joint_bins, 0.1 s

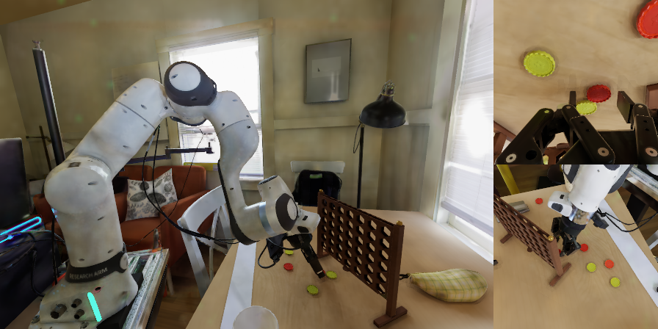R joints 25 42 -30 -125 -52 195 68, 613 13 22, 44 -9 -89, 15 99 -3, 53. Camera 309 -522 492, 16 97 -19, 98 -17 -5

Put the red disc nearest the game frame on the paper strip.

130 130 126 128 130 130 129 154
